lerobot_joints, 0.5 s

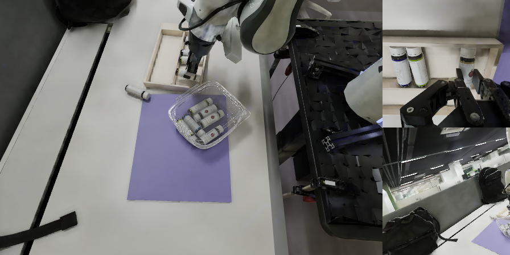R joints -18 31 0 -143 -22 190 9, 493 -108 44, 26 -3 -97, 9 100 0, 22. Camera 452 351 566, 3 -45 -89, -100 -7 0
{"j1.pos": -18.2, "j2.pos": 30.9, "j3.pos": 0.4, "j4.pos": -143.2, "j5.pos": -22.3, "j6.pos": 190.2, "j7.pos": 8.9, "grip.pos": 25}

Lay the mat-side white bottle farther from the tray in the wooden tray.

{"j1.pos": -26.7, "j2.pos": 31.6, "j3.pos": 10.6, "j4.pos": -135.3, "j5.pos": -20.8, "j6.pos": 169.7, "j7.pos": 6.8, "grip.pos": 0}
